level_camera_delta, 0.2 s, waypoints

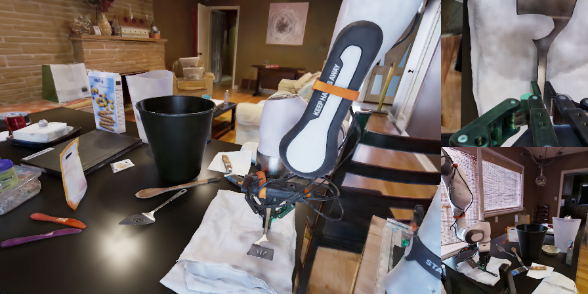R 146 447 503, 3 100 -3, -96 4 29, 11. Camera 479, 2 41 91, 100 -4 0

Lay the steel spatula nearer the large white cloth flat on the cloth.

R495497506504502503489
